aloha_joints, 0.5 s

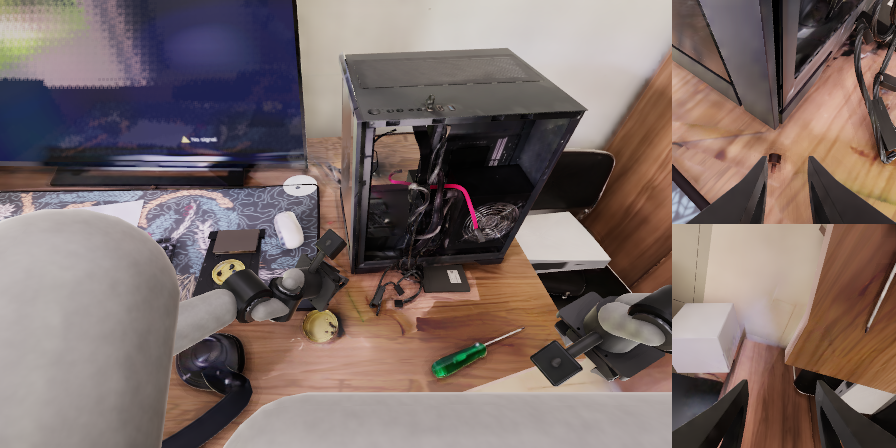R joints -54 97 -92 -135 -39 21 -50, 279 -319 115, 8 -20 -98, 91 41 -1, 42. L joints -13 50 -49 -109 30 16 -5, 475 52 37, 52 -62 -59, -76 -65 1, 25. Torso joints 697. Base. Camera 64 60 616, 70 0 -71, 0 -100 0
[-0.223, 0.869, -0.847, -1.908, 0.525, 0.271, -0.092, 0.28, -0.939, 1.684, -1.608, -2.361, -0.678, 0.375, -0.879, 0.46, 0.697, 0.000, 0.000, 0.000]

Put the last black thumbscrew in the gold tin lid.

[-0.290, 0.780, -0.818, -1.684, 0.371, 0.152, -0.452, 0.29, -0.939, 1.684, -1.608, -2.361, -0.678, 0.375, -0.879, 0.46, 0.697, 0.000, 0.000, -0.001]
